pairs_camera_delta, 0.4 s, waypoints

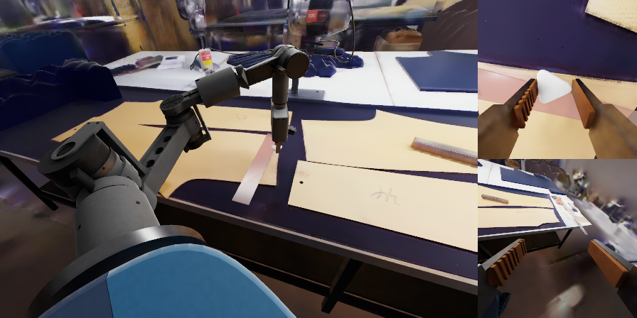R 525 217 -186, 77 -4 64, 64 17 -75, 68. L 137 -45 728, 9 76 64, -8 65 -76, 35. Base. Head 54 42. Camera 486, -8 -77 -63

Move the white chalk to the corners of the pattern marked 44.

R: rotation rx=+0.0 ry=+0.0 rz=+0.1 | L: position x=+34 y=+22 z=-24 rotation rx=+0.5 ry=+8.1 rz=+6.9 grip=-2 | base forward=+0 left=+0 turn_left=-0.2
